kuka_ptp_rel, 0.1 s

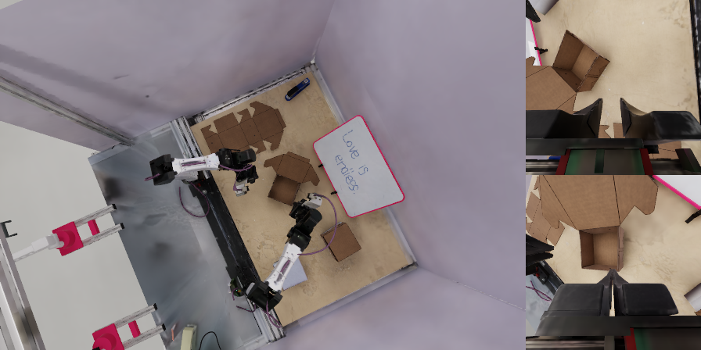R joints 28 103 81 -27 -22 1, 369 -34 142, 34 61 -71, 63 -71 -31, 0. L joints -14 71 44 -39 40 85, 243 159 107, 14 -70 -70, -92 17 -35, 37. Camera 236 43 1490, 4 8 -100, 89 -45 0

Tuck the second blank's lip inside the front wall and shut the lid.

R: PTP_REL {A1 0.36, A2 -0.55, A3 -0.50, A4 0.37, A5 0.61, A6 0.09}
L: PTP_REL {A1 2.30, A2 0.01, A3 -0.67, A4 0.90, A5 2.15, A6 -2.32}
L: GRIP(38.0)
